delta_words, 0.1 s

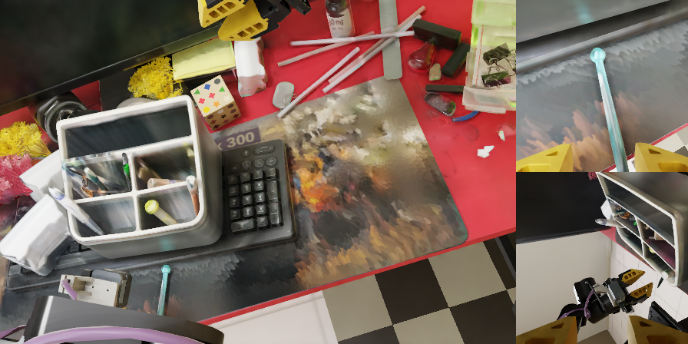R -163 438 450, -85 45 -26, 44 89 9, 22. L -347 676 195, 16 73 67, 97 2 -25, 28. Camera 735, -22 84 49, 97 26 0

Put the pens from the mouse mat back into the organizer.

R right 0 tipaway 0 open 1 L right 5 down 7 away 1 tipaway 2 tipright 2 close 1
